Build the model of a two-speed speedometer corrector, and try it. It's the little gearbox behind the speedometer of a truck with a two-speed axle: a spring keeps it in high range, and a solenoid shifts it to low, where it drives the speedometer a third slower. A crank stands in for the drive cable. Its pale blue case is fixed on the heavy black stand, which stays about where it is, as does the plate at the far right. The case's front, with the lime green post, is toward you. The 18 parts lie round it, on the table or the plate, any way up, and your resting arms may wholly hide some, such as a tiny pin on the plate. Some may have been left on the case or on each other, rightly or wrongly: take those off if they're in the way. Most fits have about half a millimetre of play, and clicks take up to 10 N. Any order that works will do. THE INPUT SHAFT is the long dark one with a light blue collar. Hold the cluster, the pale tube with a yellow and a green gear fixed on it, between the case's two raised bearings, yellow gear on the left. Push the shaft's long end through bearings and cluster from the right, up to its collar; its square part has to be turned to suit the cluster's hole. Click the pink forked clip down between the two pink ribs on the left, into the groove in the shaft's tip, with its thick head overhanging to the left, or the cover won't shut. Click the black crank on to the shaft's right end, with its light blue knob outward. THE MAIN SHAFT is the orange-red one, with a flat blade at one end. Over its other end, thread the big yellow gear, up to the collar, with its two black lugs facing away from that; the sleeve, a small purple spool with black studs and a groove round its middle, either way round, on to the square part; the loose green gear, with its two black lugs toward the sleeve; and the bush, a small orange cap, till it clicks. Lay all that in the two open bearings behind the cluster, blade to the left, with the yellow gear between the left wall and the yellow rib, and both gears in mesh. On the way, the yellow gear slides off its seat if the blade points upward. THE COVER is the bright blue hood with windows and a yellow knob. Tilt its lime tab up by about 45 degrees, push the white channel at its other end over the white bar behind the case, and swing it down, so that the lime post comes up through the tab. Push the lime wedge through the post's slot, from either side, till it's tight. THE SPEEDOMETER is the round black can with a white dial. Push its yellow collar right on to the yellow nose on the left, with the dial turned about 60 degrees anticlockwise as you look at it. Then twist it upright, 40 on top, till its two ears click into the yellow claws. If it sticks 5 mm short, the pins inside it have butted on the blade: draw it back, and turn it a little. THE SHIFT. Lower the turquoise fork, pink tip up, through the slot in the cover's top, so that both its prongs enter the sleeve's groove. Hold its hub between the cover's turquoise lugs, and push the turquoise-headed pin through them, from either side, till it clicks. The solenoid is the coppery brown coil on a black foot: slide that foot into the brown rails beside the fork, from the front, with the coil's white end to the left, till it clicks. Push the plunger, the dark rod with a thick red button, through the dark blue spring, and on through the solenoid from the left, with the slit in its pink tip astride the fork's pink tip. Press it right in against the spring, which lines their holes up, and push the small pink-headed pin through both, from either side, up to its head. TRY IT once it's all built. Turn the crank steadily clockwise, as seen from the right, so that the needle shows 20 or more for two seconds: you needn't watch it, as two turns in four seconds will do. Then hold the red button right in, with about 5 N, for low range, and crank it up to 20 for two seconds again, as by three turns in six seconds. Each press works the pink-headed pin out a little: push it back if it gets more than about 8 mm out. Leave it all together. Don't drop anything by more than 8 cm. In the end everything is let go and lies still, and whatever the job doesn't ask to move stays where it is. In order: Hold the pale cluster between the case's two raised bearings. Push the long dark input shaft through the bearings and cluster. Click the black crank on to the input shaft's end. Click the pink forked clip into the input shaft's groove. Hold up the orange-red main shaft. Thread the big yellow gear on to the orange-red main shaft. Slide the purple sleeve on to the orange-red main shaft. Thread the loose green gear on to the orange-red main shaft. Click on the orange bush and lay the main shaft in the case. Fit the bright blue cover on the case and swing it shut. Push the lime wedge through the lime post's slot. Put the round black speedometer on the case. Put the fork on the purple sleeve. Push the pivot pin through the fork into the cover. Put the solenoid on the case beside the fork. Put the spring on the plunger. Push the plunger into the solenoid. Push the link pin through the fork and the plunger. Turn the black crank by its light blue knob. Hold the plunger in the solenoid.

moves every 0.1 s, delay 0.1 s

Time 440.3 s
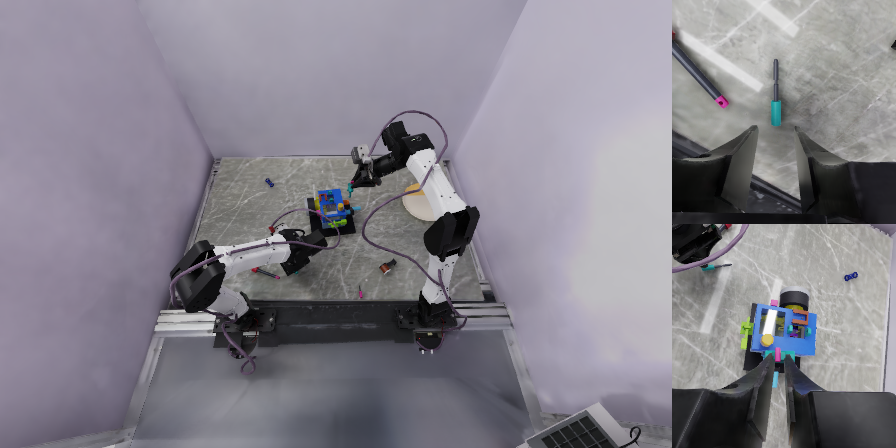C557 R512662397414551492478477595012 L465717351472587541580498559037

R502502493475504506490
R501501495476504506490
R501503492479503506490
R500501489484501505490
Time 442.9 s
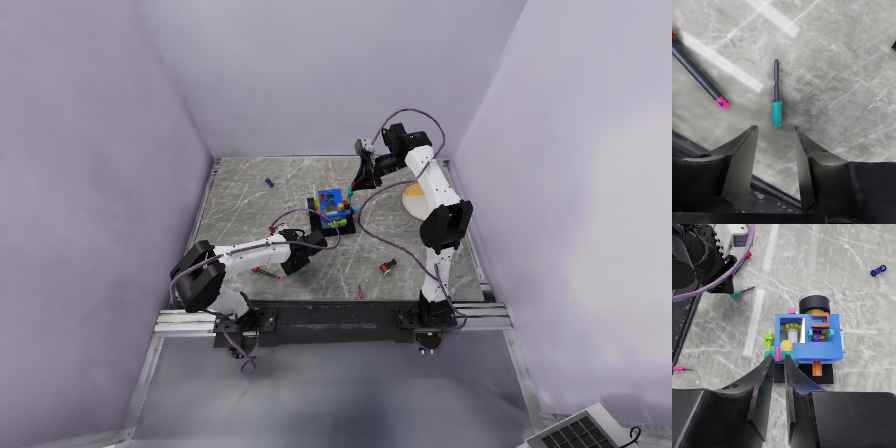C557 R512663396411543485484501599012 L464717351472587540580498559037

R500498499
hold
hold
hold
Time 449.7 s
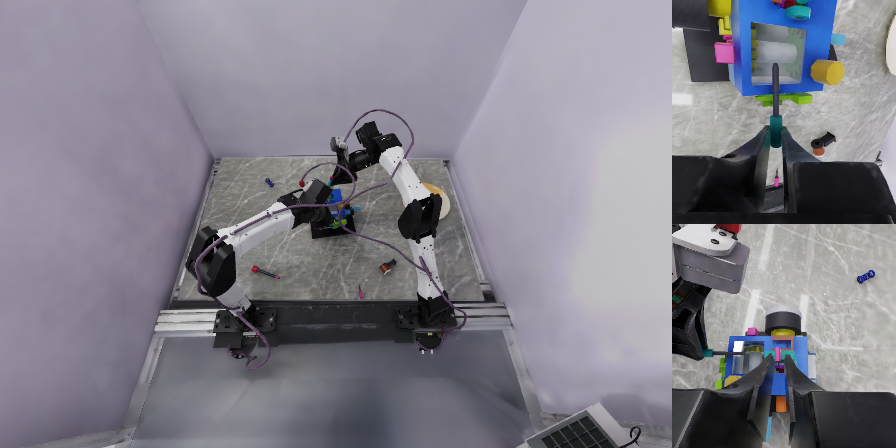C557 R495673410411543485484500599012 L499694384531578554586453519011

R501498499 L511498516504503495490
L510498515504503495490
R500502500 L508497514503503496490
R500502500 L507497514503503497490
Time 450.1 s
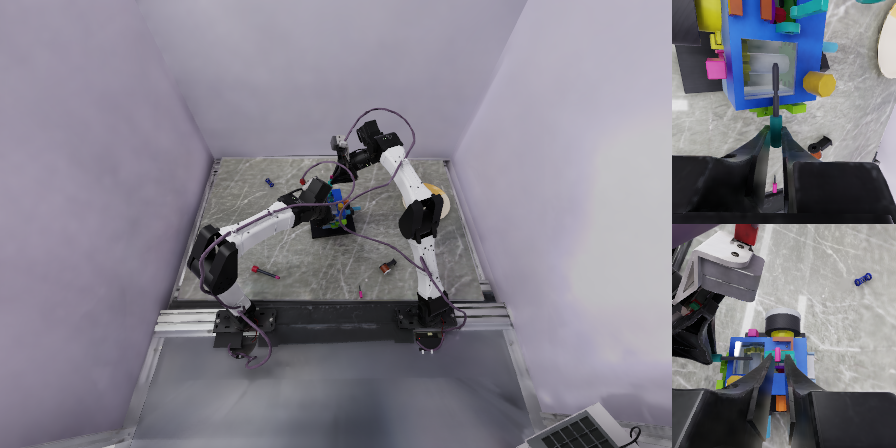C557 R495672410411543486484500599012 L499694386533577555585451517011

R500502500 L507497513502502497490
R500502500 L507497511502502498490
L507497509502502498490
L507497507
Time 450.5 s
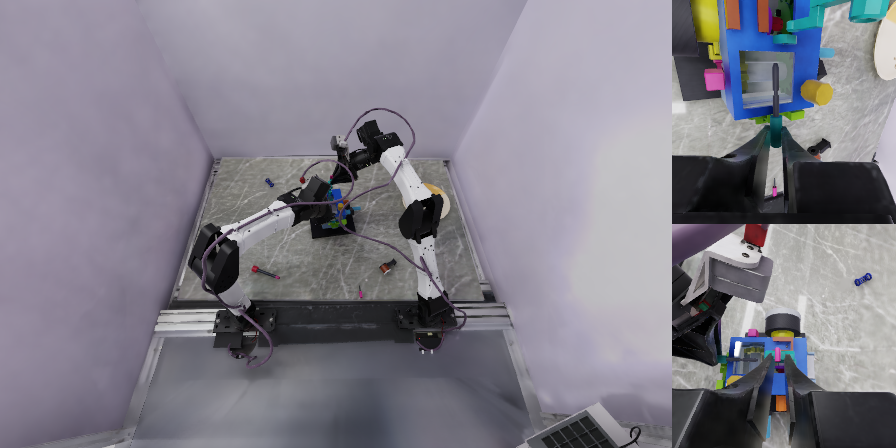C557 R495672410411543486484500599012 L499694388534576556585450516011

L507497507
L507497507
L507497507
L506496507
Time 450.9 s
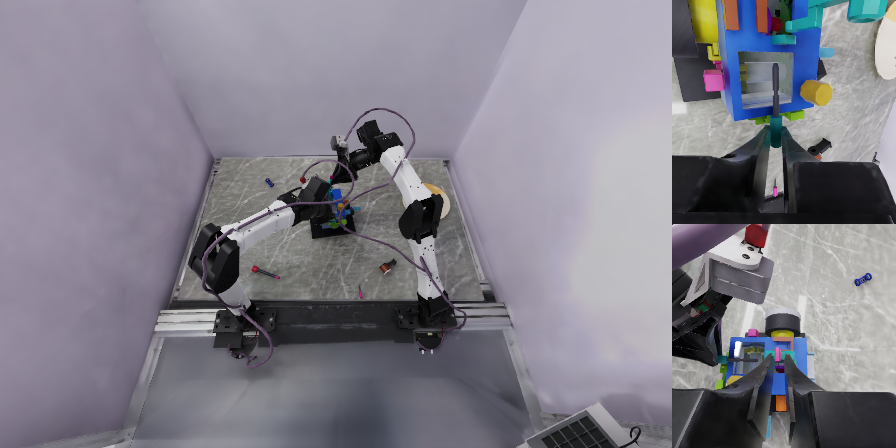C557 R495672410411543486484500599012 L500694388535576555585450515011

L505497506
L503497506
L501497505
L501497505
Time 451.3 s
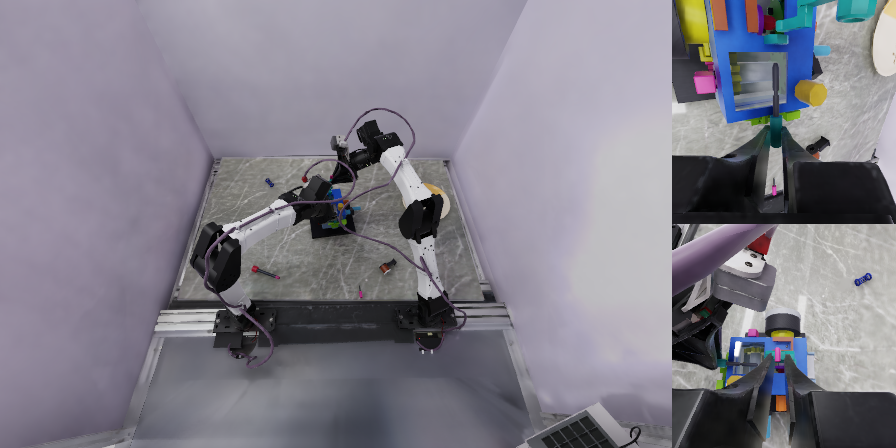C557 R495672410411543486484500599012 L501694388536576554585450514011

L501497505
L501497505
L501497505
L501497505
R500503500 L501498503
R501505500 L502498501
R501507501500500501490 L501499499
R501507502 L501499498
R502503503503500502490 L501498497
R503502503503500501490 L501497497
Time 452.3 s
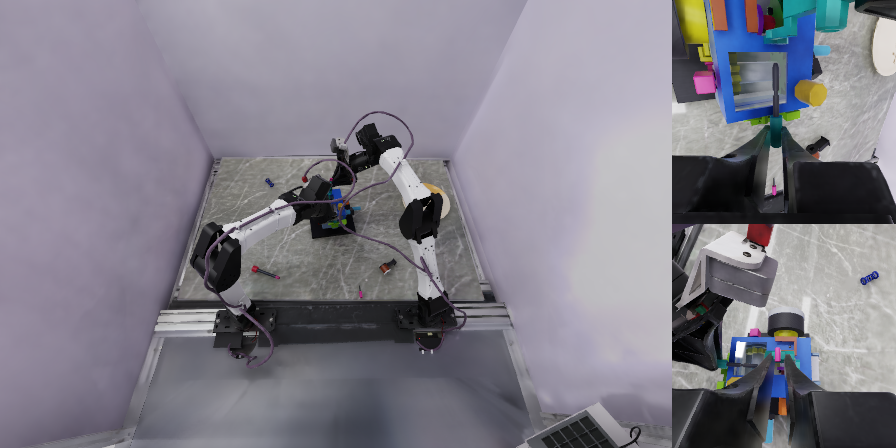C557 R494675409411542483483502598012 L501694388536576554585450514011

R503501503503500500490 L500496498
R503499503503500500490 L500495498
R503499503 L499495500
R503499502503500499490 L499494502
R503499502 L499494502
R503499503 L500494501
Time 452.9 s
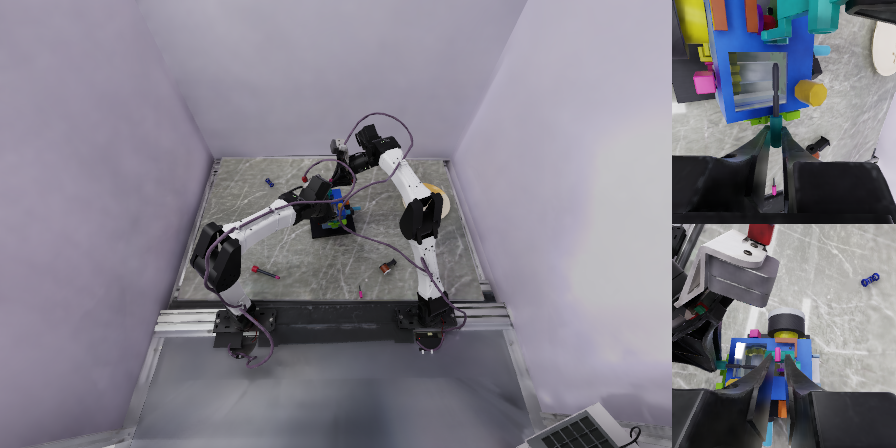C557 R494675409411541483482502598012 L501694388536576554585450514011

R503499503 L500494501
R503499503 L500494500
R503500503 L500494500
R502500503 L500495501
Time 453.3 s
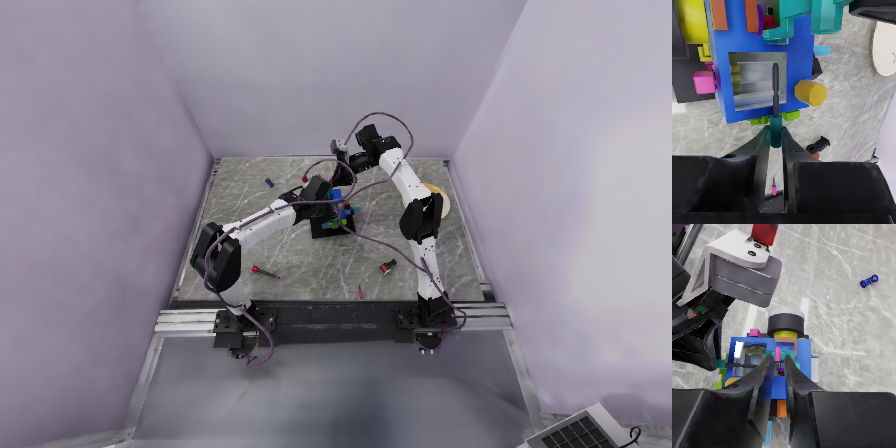C557 R494675409411542483481500598012 L501694388536576554585450514011

R502501503 L500495501
R502501502 L499495501
R501501502 L499495501
R501502502 L499495502
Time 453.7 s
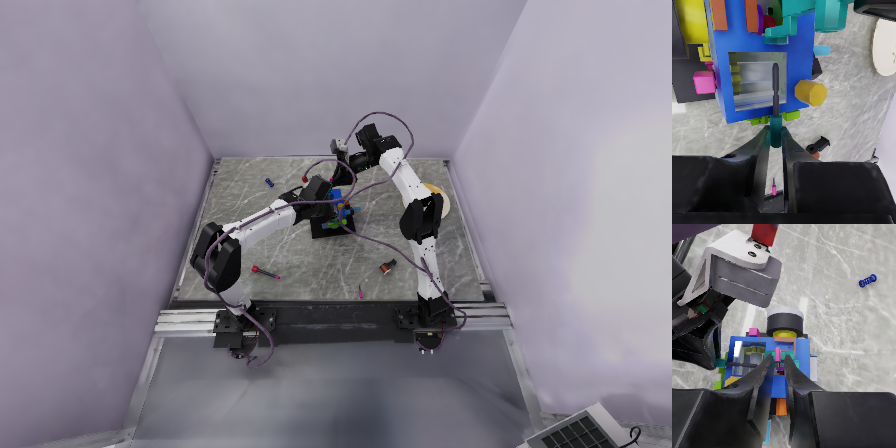C557 R494675409411542484482499598012 L501694388536576554585450514011

R501502502 L499495501
R501502502 L499495502
R501502502 L499495502
R501502502 L499496501
R501501502 L500499496
R501501502 L501503494497502499490
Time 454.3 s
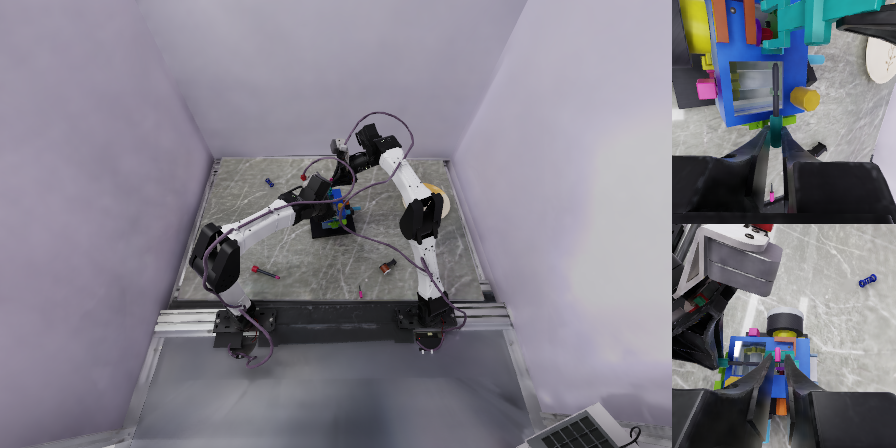C557 R494675409411542484482499598012 L500692390535573559585449514011

R501501501 L501504494496502500490
R501501501 L501505494496502500490
R501501501 L501505494497502500490
R501501501 L501505494497501500490
L500505495497501501490
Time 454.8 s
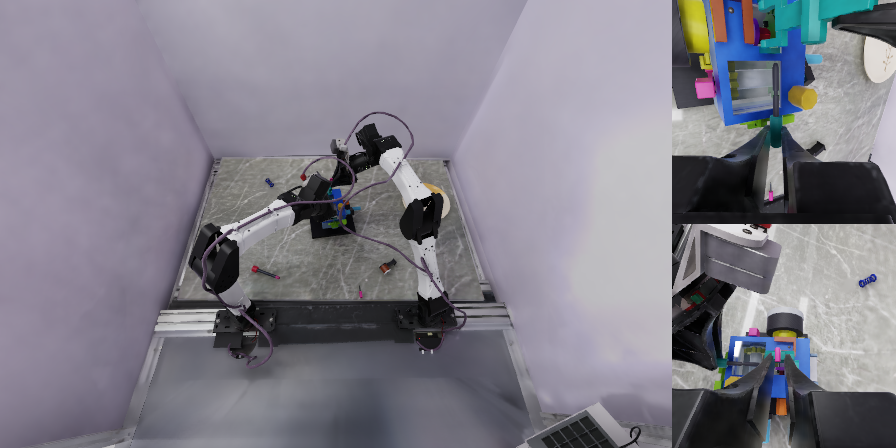C557 R494675409411542484482499598012 L501692390536573558584448514011

L499505496
L498504498
L499503499
L500502500
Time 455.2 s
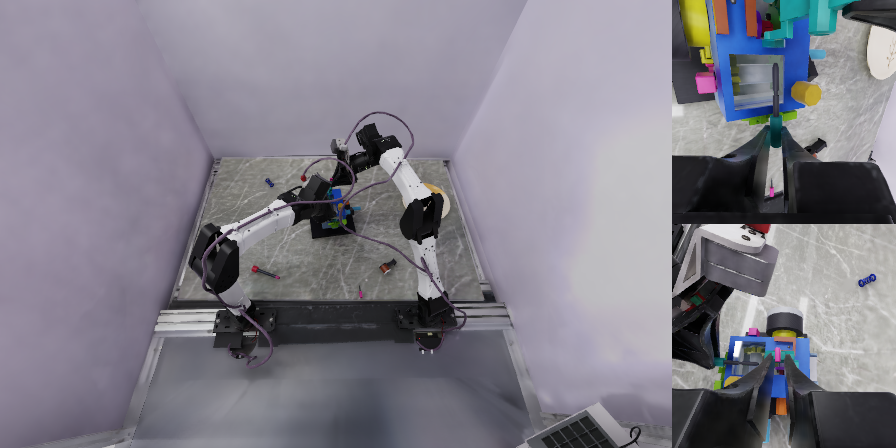C557 R494675409411542484482499598012 L500693389535575556585449515011

hold
R500500500
R500498500
R500496500
R500494500
R500494500
R496494497
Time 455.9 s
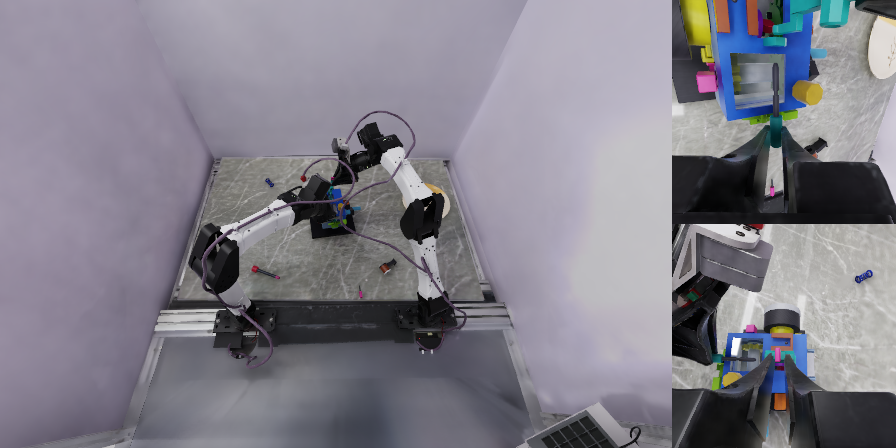C557 R497674410411544487485500599012 L500693389535575556585449515011

R492496496500498503490
R489498492498497503490
R488499491498496503490
R488493490498496504490
